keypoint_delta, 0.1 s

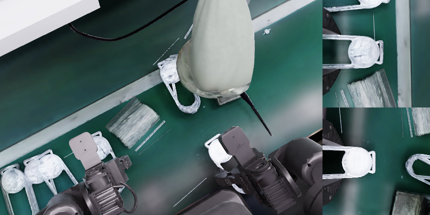R 180 1011 146, -16 95 27, 82 -3 57, 64. L -139 1021 135, -13 96 24, 89 0 46, 64. Camera 1051, 0 96 28, 100 0 0

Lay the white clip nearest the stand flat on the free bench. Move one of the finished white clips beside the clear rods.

R489502505508497514487499495 L506501492485500491514500506
